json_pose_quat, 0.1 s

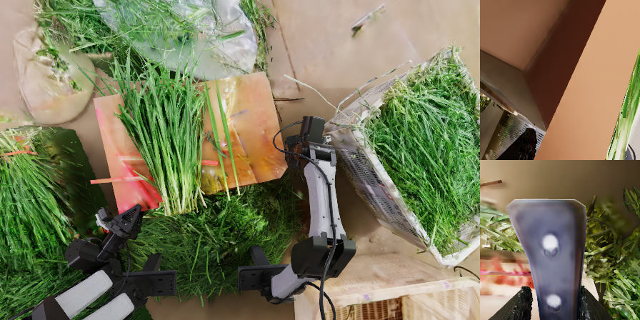R 450 -297 -11, 4 -13 -99, -97 -23 -1, 30. L 255 219 14, 79 -53 -30, 43 14 89, 25. Camera 452 -1 817, -5 -13 -99, 1 -99 13
{"right": {"position": [0.450, -0.297, -0.011], "rotation": [0.039, 0.781, -0.621, 0.057], "gripper": 0.030}, "left": {"position": [0.255, 0.219, 0.014], "rotation": [0.565, 0.632, 0.500, 0.179], "gripper": 0.025}}

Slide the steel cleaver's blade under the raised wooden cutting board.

{"right": {"position": [0.441, -0.303, -0.009], "rotation": [0.060, 0.778, -0.623, 0.060], "gripper": 0.000}, "left": {"position": [0.253, 0.219, 0.005], "rotation": [0.561, 0.633, 0.498, 0.189], "gripper": 0.000}}
